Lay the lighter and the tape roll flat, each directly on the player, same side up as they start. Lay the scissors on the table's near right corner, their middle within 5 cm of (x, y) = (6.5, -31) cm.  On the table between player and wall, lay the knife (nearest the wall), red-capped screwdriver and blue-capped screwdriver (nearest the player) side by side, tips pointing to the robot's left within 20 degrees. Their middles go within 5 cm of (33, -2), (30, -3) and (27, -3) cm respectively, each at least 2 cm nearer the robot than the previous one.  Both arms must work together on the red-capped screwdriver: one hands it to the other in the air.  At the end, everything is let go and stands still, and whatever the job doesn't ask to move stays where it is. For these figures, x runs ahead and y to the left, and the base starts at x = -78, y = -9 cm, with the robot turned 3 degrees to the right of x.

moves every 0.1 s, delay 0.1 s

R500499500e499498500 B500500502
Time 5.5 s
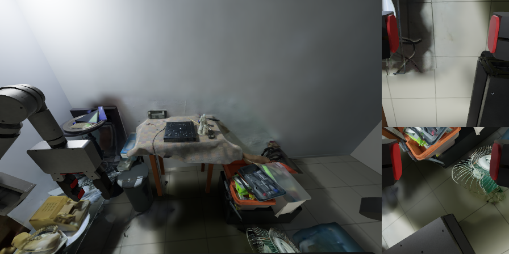C533 R624590281498583556579535450106e643543171 L395643329502600499600498502106e357578299 E500532

R502494501e496491500 L502500501
R503488503499502499500e491481500 L503500501
R503481505499503499500e487471501
R502476508498503498500e483465504
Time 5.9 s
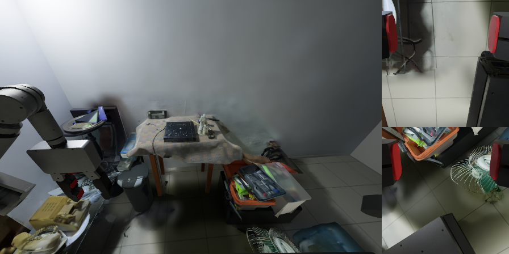C533 R624586282500584555579534448106e639536171 L395643329502600499600498502106e357578299 E500532

R502472513498503497500e479457508
R500469518498502496500e475453512
R497466524498501495500e472449519
R493465531498499493500e470446527
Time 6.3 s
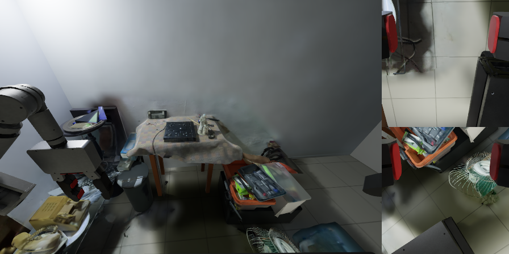C533 R624572289506585552579528446106e629517177 L395643329502600499600498502106e357578299 E500532

R488467538497497492500e468446535
R481471545497496491500e466447544
R473476552497494491500e465452550
R464483556496491491500e464458557
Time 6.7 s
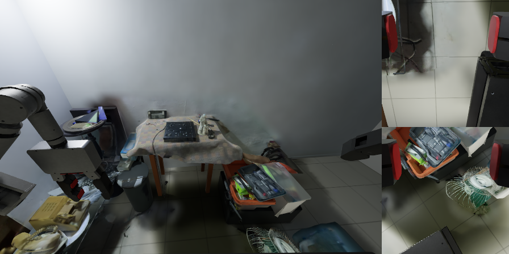C533 R615559309513586550586516451106e615496194 L395643329503600499600498502106e357578299 E500532

R455493559495489492500e464465562
R446504558495487493500e465473564
R439513555495486494500e466482563
R434521550494486495500e467489562
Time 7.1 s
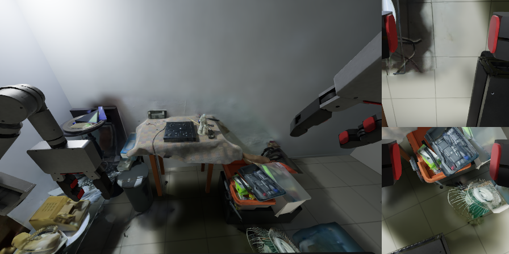C533 R593559333513587547595503468106e601484219 L395643329503600499600498502106e357578299 E500532

R433528543494485497500e470495559
R433532535494486499500e473501552
R436533526495487500500e476505546
R443531518495488500500e480507537
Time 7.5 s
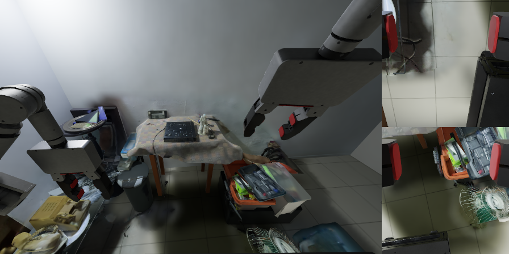C533 R565573348507590542599499486106e587485239 L393645331502600499600498500106e355580301 E500532

R454526512496491501500e484508531
R466520507497494501500e489506521
R481512503498497500500e493504513
R493504501e497502505
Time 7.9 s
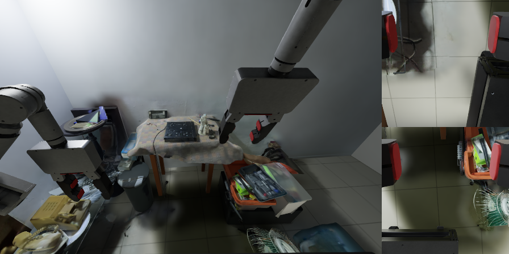C533 R547583353501593538600500498106e581488251 L393645331502600499600498500106e355580301 E500532

hold
hold
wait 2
L499494500
L500488500
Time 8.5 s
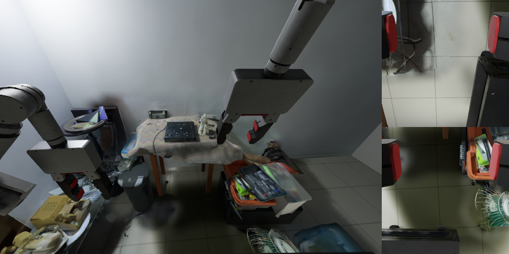C533 R546583353501593538600500499106e580488252 L393644331502600499600498500106e354578301 E500532

L500486500e490477499
L500486500e487473497
L500485500
L500485500
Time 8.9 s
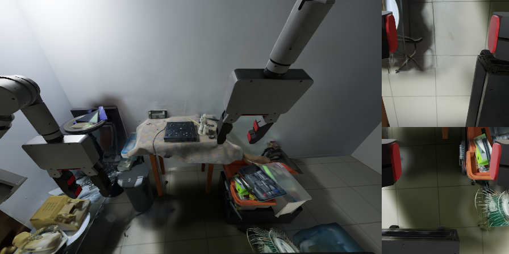C533 R546583353501593538600500499106e580488252 L393639332503600499600497500106e352572301 E500532

L500486501
L500491500e495485498
L500490500e494483497
L500487500
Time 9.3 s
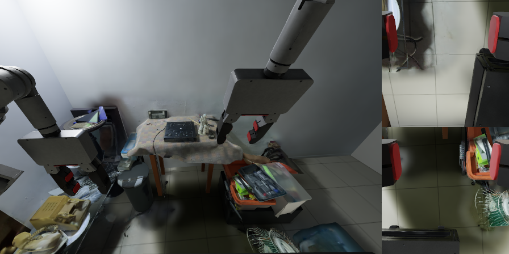C533 R546583353501593538600500499106e580488252 L393633332503600499600497500106e352566302 E500532

L501486500
L500486500
L500486500
L500486500
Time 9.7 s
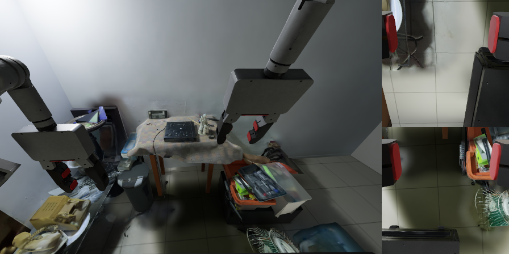C533 R546583353501593538600500499106e580488252 L393628331503600499600497500106e352562302 E500532

L500486500
L500490500
L500490500
L500488500
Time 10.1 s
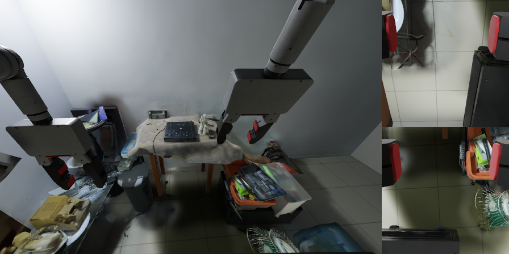C533 R546583353501593538600500499106e580488252 L393622331503600499600497500106e355559304 E500532

L500487500
L500486500
L500486500
L500485500
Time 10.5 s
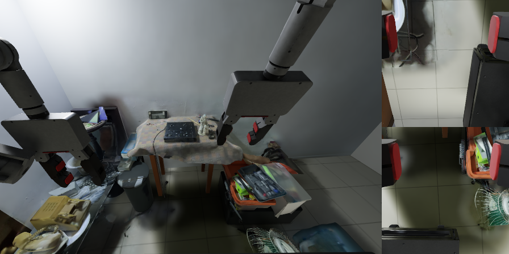C533 R546584352501593537600500499106e580487252 L393617331503600499600497500106e360559307 E500532

L500485500
L500490500
R500503500 L500489500
R500506500 L500486500
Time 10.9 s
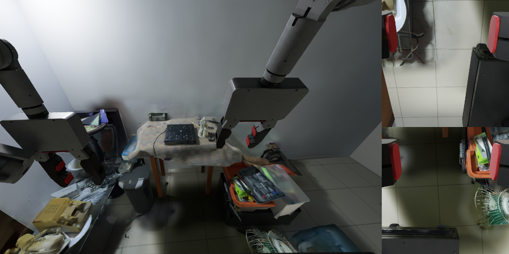C532 R545588352500593537600500501106e581487252 L393618328503600499600497501106e360560303 E500532

R500504500 L500485500
R500504500 L500485500
R500504500 L500485500
R500505500 L500485500
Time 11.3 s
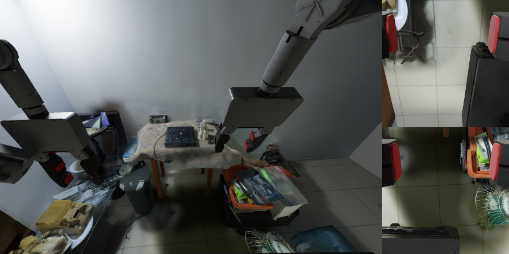C533 R546593352500593537600500501106e583487252 L395618328503600499600497502106e362560303 E500532

R500506499 L500485500
R500505499 L500489500
R500506500 L500489500
R500507500 L500487500
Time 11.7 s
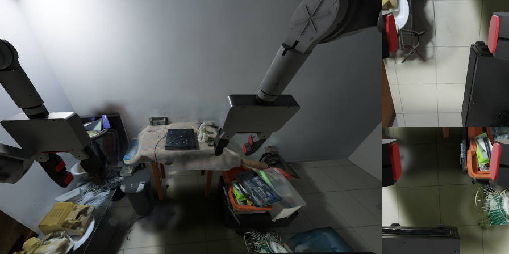C532 R547594355500593537600500501106e584483255 L395613331503600499600497502106e363555305 E500532

R501505499 L500485500
R500504500 L500485500
R500505500 L500485500
R500506499 L500485500
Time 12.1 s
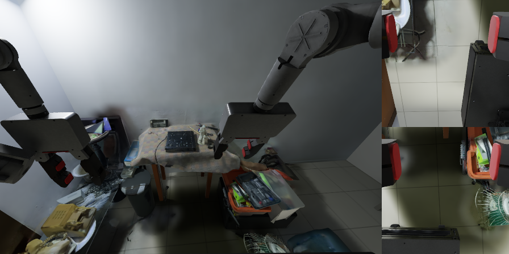C532 R546602356500593537600500501106e582485256 L394615332503600499600497501106e362557307 E500532

R500506499 L500485500
R500505500 L500490500
R500506500 L500496500
R500507500
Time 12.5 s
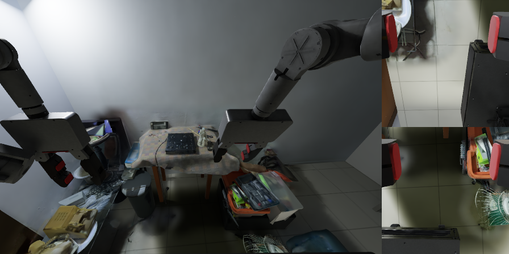C532 R544605355500593537600500499106e578485256 L392615333503600499600497500106e359557309 E500532

R500506500
R500504500
hold
hold
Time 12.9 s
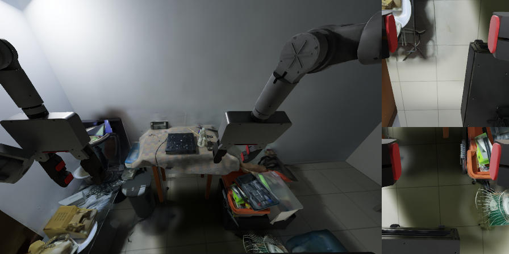C532 R544607355500593537600500499106e578485256 L392615333503600499600497500106e359557309 E500532

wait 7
L500500500 B505500500
B510501501
B515501500
B518502500
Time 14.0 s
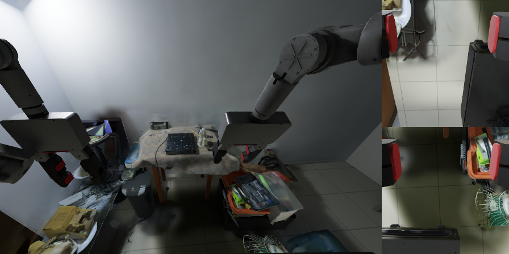C532 R544607356500593537600500499106e578485257 L392615334503600499600497500106e359557310 E500532

B520502500
B520503500
B520503500
B520503500
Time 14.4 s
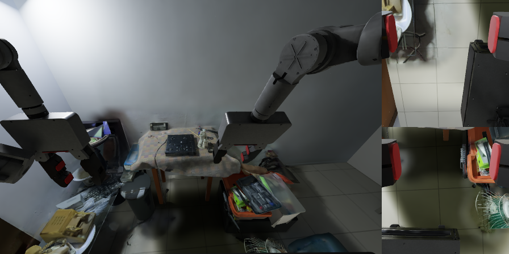C531 R546602353500593537600500500106e580480254 L394610331503600499600497500106e361552306 E500532

B520503500
B520503500
B520503500
B521503500
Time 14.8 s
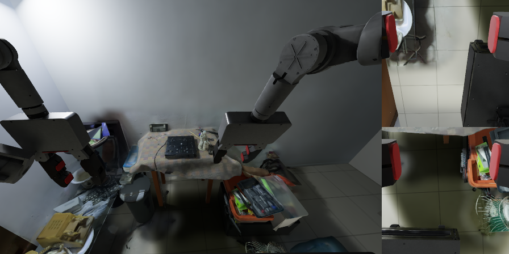C532 R548605354500593537600500500106e582483256 L396613331503600499600497501106e363555306 E500532

B521503500
B521503500
B520503500
B520503500
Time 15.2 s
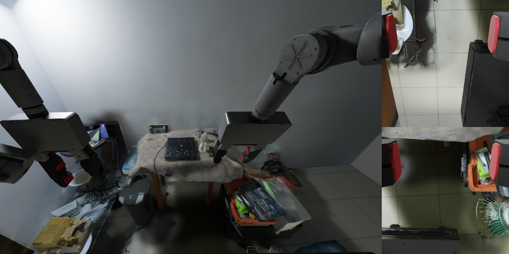C532 R546608354501593537600500499106e579486255 L394616334503600499600497499106e360558310 E500532

B520503500
B520503500
B520503500
B520503500
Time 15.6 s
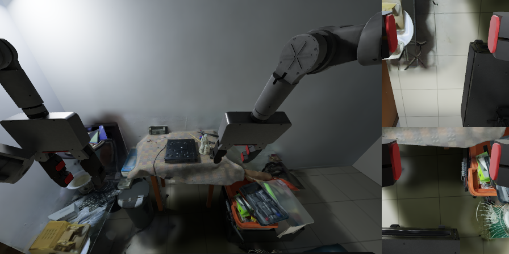C532 R544605354500593537600500501106e579483256 L392613331503600499600497501106e359555306 E500532

B520503500
B520503500
B520503500
B520503500
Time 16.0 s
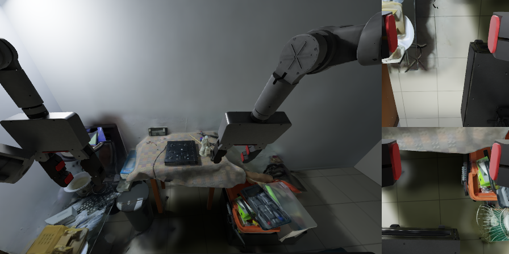C532 R547610354500593537600500500106e581488256 L395618332503600499600497500106e362560308 E500532

B520503500
B520503500
B520503500
B520503500
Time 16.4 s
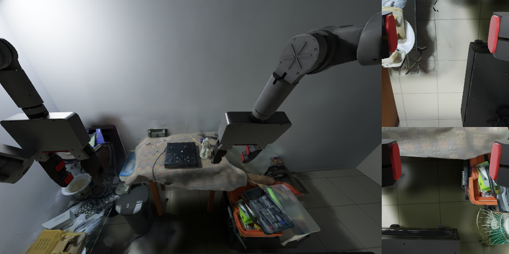C532 R548606357500593537600500501106e583484259 L396614334503600499600497501106e364556309 E500532

B520503500
B520503500
B521503500
B521503500
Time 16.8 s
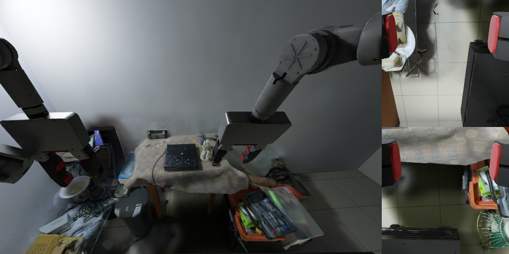C532 R544607357500593537600500501106e579485259 L393615334503600499600497501106e360557309 E500532

B521503500
B520503500
B520503500
B520503500
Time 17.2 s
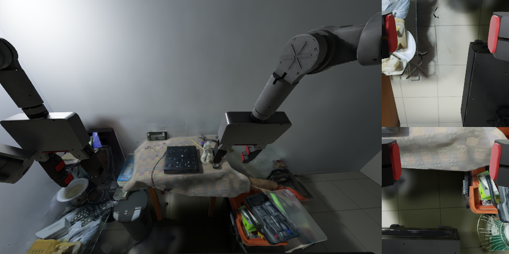C533 R545609352500593537600500500106e579487253 L393617330503600499600497500106e360559306 E500532

B520503500
B520503500
B520503500
B520503500
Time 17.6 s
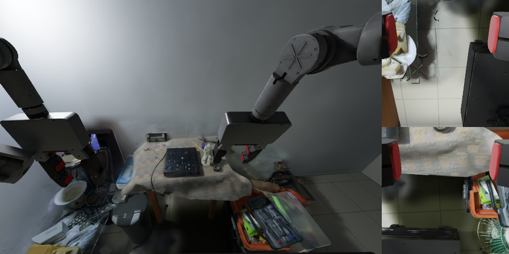C532 R547607357500593537600500499106e581485258 L395615335503600499600497500106e362557311 E500532

B520503500
B520503500
B520503500
B520503500
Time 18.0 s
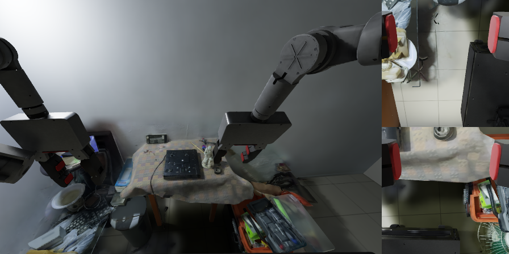C532 R547606357500593537600500500106e581484259 L395614335503600499600497501106e362556310 E500532

B520503500
B520503500
B520503500
B520503500
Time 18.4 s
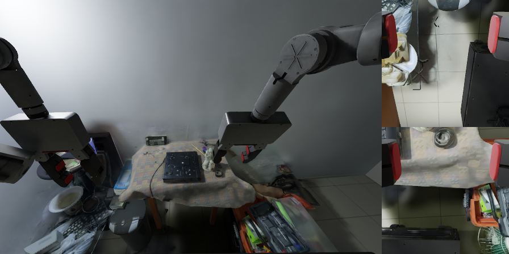C532 R546606354500593537600500500106e581484256 L395614331503600499600497501106e362556306 E500532

B520503500
B520502500
B521502500
B521503500
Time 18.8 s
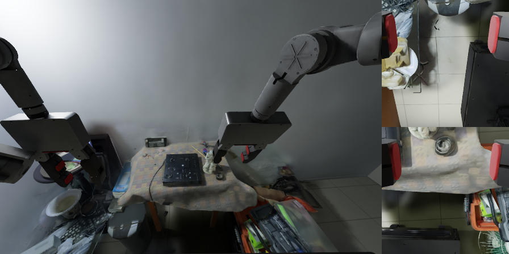C532 R545608355500593537600500501106e580486257 L393616331503600499600497502106e361558306 E500532

B521503500
B520503500
B520503500
B520503500
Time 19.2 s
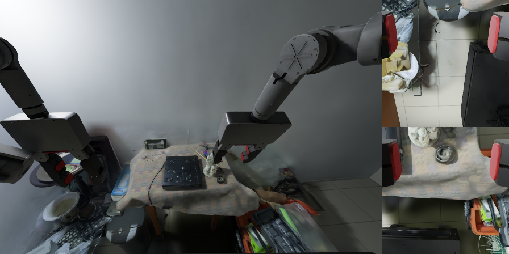C532 R544607355500593537600500500106e578485256 L392615332503600499600497501106e360557307 E500532

B520503500
B520503500
B520503500
B520503500
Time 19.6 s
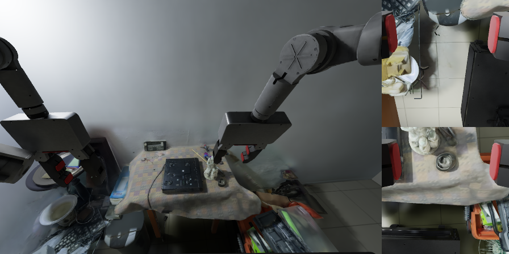C532 R547602354500593537600500501106e582480256 L395610331503600499600497501106e363552306 E500532

B520503500
B520503500
B520503500
B520503500
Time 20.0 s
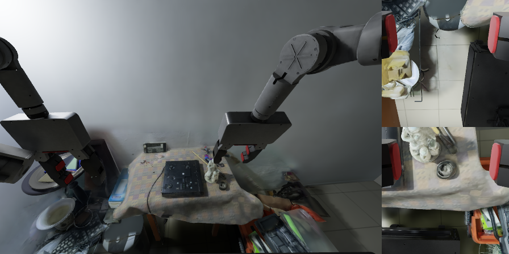C532 R544607359500593537600500500106e579485261 L393615336503600499600497501106e360557311 E500532

B520503500
B520503500
B520503500
B521503500
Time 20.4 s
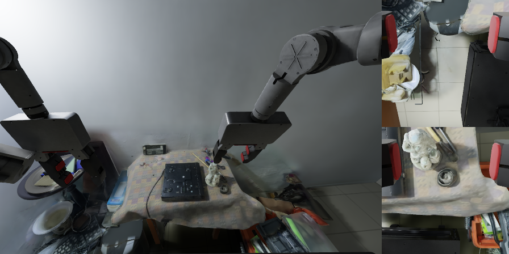C532 R548607358500593537600500500106e582485259 L396615336503600499600497500106e363557311 E500532

B521503500
B521503500
B520503500
B520503500
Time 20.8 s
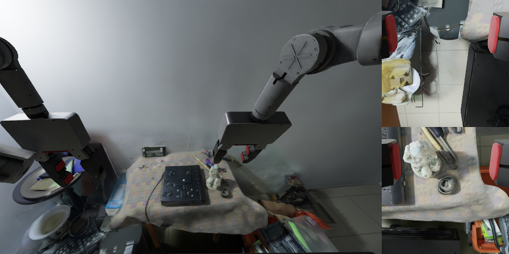C532 R548607355500593537600500501106e583485257 L396615332503600499600497501106e363557307 E500532

B520503500
B520503500
B520503500
B520503500
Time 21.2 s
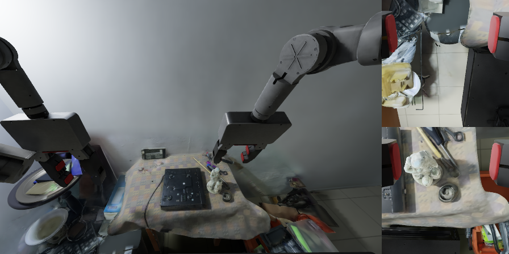C533 R549606353500593537600500500106e584484254 L398614330503600499600497501106e365556305 E500532

B520503500
B520503500
B520503500
B520503500
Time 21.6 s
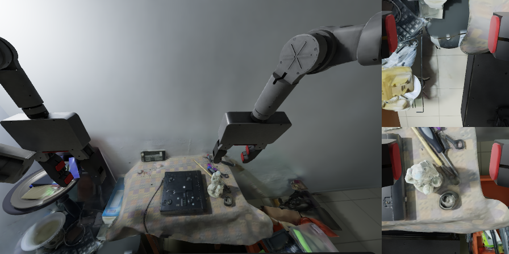C533 R545610356499593537600500502106e581488258 L394618332503600499600497502106e361560306 E500532

B520503500
B520503500
B520503500
B520503500
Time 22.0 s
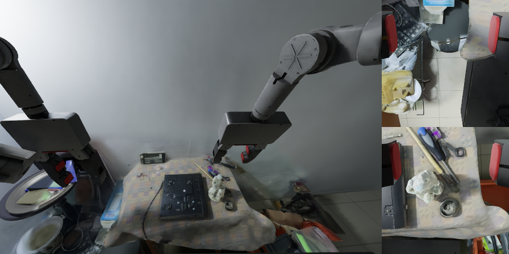C533 R547608357500593537600500500106e582486258 L395616334503600499600497501106e363558309 E500532

B521503500
B521503500
B521503500
B520503500
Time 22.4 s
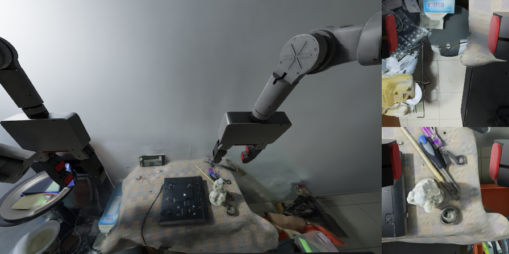C533 R545607357500593537600500501106e580485259 L393615333503600499600497502106e361557307 E500532

B520503500
B520503500
B520503500
B520503500
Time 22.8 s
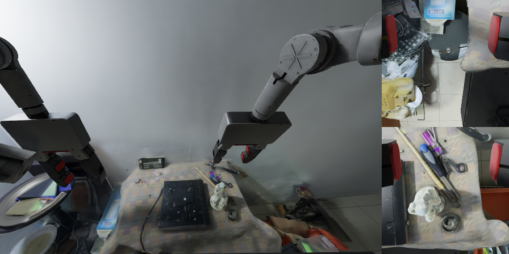C533 R548608358501593537600500499106e581486259 L396616337503600499600497499106e363558313 E500532

B520503500
B520503500
B520503500
B520503500
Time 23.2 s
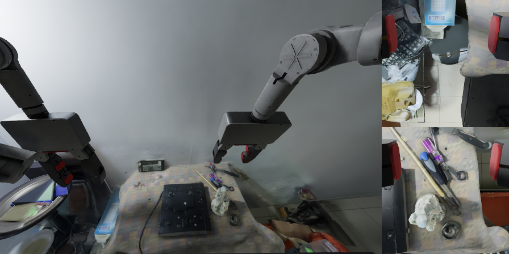C532 R546608355500593537600500500106e581486257 L395616332503600499600497501106e362558307 E500532

B520503500
B520503500
B520503500
B520503500
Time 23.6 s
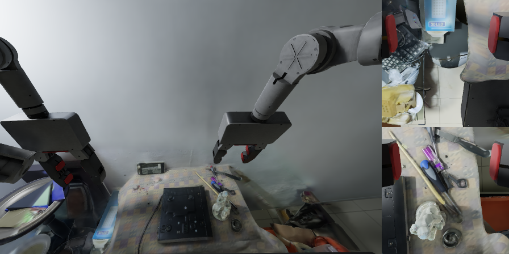C532 R548605355500593537600500501106e583483257 L397613332503600499600497501106e364555307 E500532

B520503500
B520503500
B520502500
B521502500
